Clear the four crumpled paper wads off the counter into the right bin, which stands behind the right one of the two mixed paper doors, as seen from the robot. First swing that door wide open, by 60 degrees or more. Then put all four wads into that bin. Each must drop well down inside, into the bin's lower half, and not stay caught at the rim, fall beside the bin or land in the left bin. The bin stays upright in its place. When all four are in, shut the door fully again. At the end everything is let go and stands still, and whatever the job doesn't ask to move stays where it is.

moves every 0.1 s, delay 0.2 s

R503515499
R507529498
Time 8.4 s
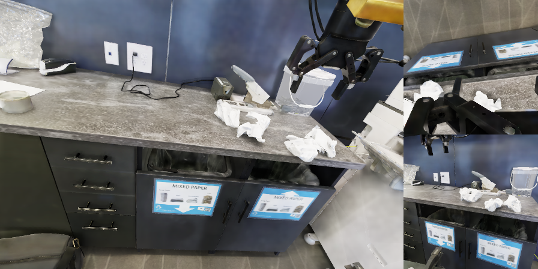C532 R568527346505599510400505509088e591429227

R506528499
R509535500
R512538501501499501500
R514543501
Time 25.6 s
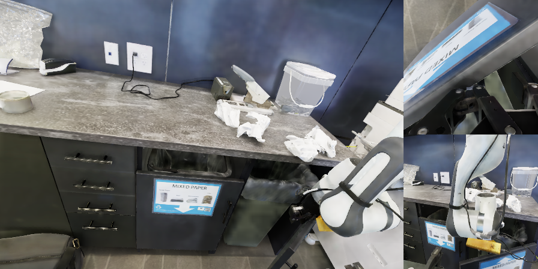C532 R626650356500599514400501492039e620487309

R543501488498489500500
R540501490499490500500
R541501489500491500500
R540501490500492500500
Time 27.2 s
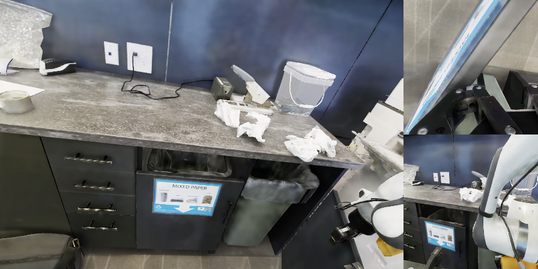C532 R655650340497600507403499475039e645486292

R510502506502498500500
R507502507
R505502508
R505502508
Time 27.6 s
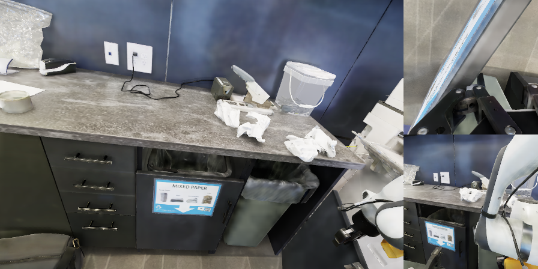C532 R657649339498600506403499475039e647486291

R505502508
R505503507
R503504505
R502505503
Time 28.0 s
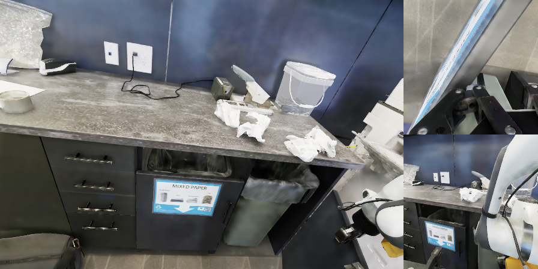C532 R657649341498600507404500474039e647486291

R501505501
R500504501
R499502501
hold
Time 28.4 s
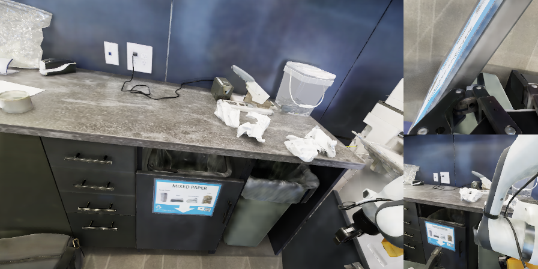C532 R658650341497600508404500473039e648487290

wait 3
R494484502502504500500
R488469505504508500500
R480448509507515500540
R474432510509520500540
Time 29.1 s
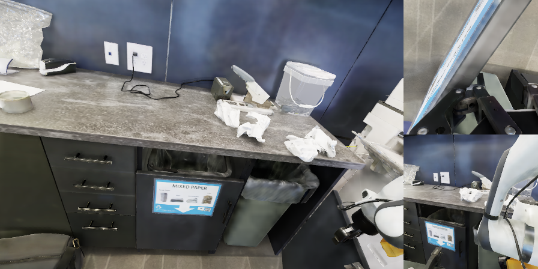C532 R658650342497600509404500474039e647486291

R472426509509524500540
R474426507509526499536
R477431505510528499527
R479436504510528499518
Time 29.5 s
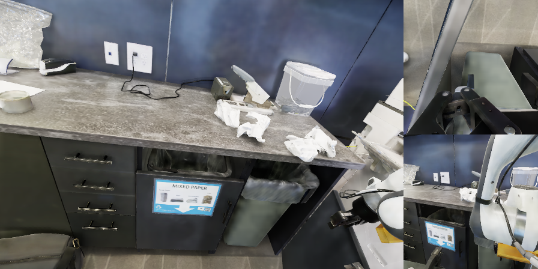C532 R651635349498598519401500489065e641476291

R480439506511528499509
R481439508512528500500
R480437513513528500500
R479435517514528500500
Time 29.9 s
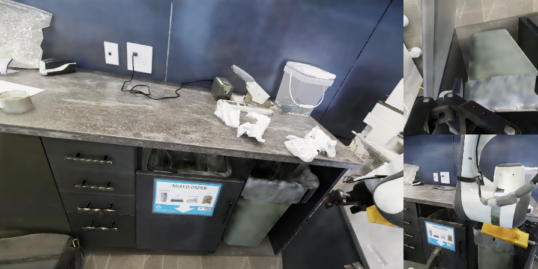C532 R644618355505595531401500517088e625462293

R477432522515526500500
R474430526516525500500
R473429529517523500500
R473430531518522500500
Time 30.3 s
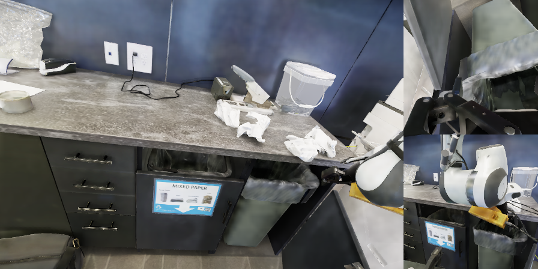C532 R637601364514590542408496539088e609454292

R472441526516520501500
R472453522515519501500
R475464517513517502500
R484475510510514501500
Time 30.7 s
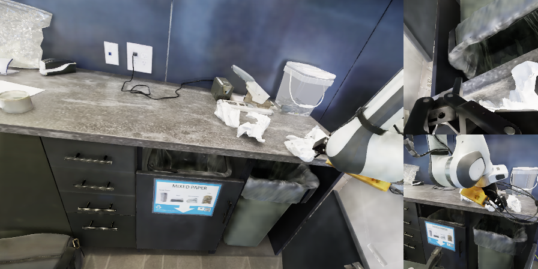C532 R627584376523582553416489554088e594448289

R487485508508512502500
R491490506507512502500
R492494506506512502500
R492496506506511501500
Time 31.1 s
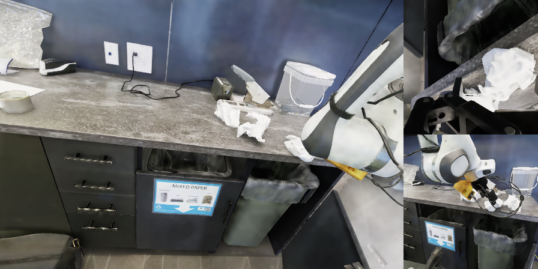C532 R619580379526579556422483560088e586447288

R493497506506509500500
R496498506505508500500
R499498505505508500500
R500497505505508500500
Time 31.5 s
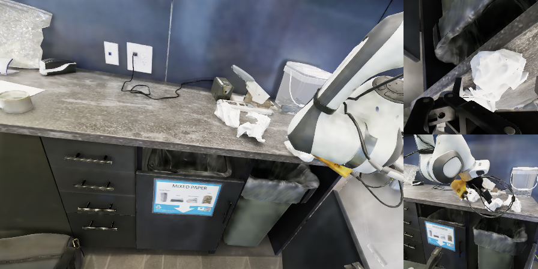C532 R614580381527578557426479564088e581448289

R500496504505508500500
R499496504505508500500
R501496503504507499500
R504495502504506499500
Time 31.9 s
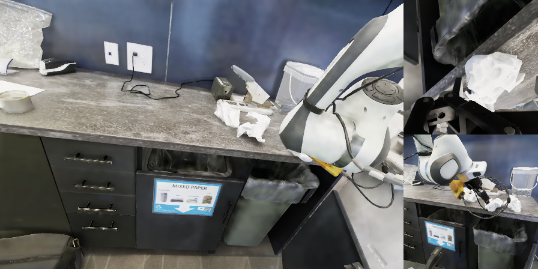C532 R611581382528577557429477566088e579450290

R507495501503505499500
R508495500503505499500
R509494499503505499500
R508494499503504499500
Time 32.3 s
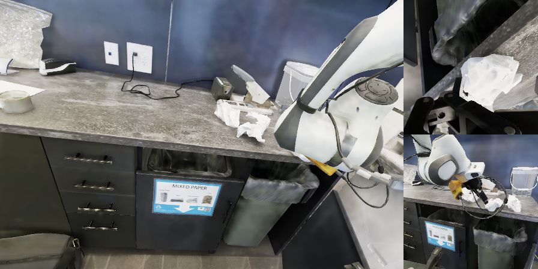C532 R611581383529577557429477567088e577450290

R505495500502503499500
R503498499
R501499499
hold
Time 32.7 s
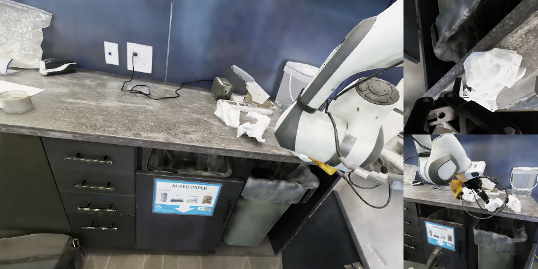C532 R613580382532576557432476569088e577451290

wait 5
R506511508
R513521517500498500500
R514523518
R516530523
